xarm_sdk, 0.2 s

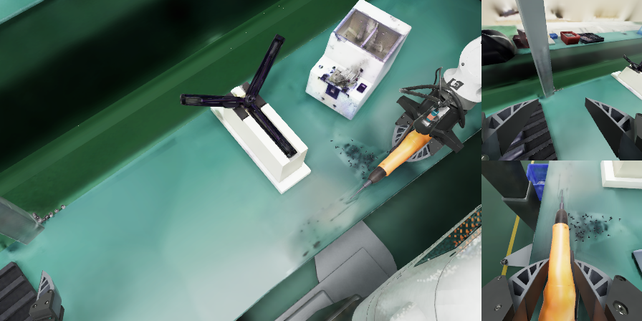R 198 -300 18, -4 46 -89, 100 7 -1, 35. L 359 409 220, 75 -33 -57, -37 -93 4, 90. Camera 107 203 860, 31 -24 -92, -61 -79 0
right.set_servo_cartesian([197.6, -299.7, 18.3, -179.6, -27.3, 93.8])
right.set_gripper_position(330)
left.set_servo_cartesian([358.9, 409.3, 219.9, 175.8, -54.9, -18.3])
left.set_gripper_position(850)

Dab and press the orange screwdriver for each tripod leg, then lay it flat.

right.set_servo_cartesian([199.6, -298.8, 33.6, -181.1, -26.8, 94.5])
right.set_gripper_position(0)
